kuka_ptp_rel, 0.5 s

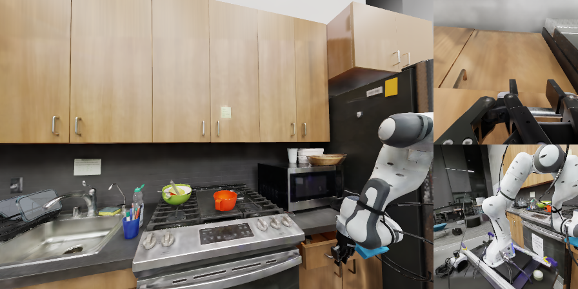R joints -71 40 14 -130 -38 180 -2, 358 -415 41, 20 -10 -97, 38 92 -2, 39. Camera 173 474 605, 80 -60 3, -60 -80 -1

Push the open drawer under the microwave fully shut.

PTP_REL {A1 2.00, A2 4.02, A3 2.24, A4 8.80, A5 4.62, A6 -5.05, A7 -2.30}
GRIP(38.0)
